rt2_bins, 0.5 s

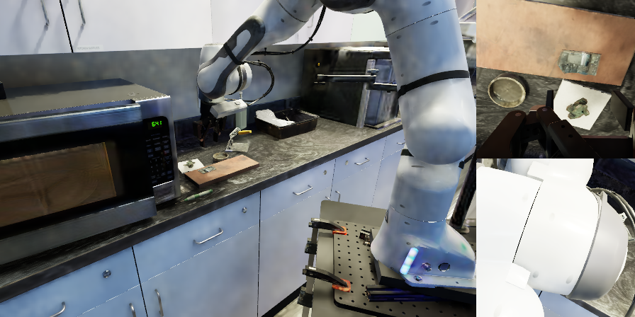R 612 -275 134, 15 -9 -98, 46 89 -1, 61. Camera 232 610 496, 26 -87 -41, -96 -28 -1

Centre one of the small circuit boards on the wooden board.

0 178 108 102 130 132 228 77
